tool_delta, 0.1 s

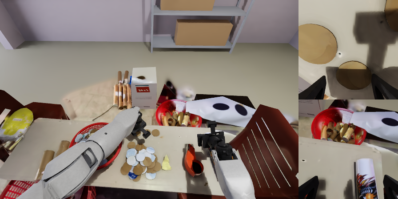R 332 740 428, 5 63 77, 99 -13 4, 89. L -70 859 521, 2 100 9, -71 8 -70, 62. Base. Camera 880, 1 73 69, 100 -1 0

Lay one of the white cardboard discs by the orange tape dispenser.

R500500500 L510495472502499502506 B500500500
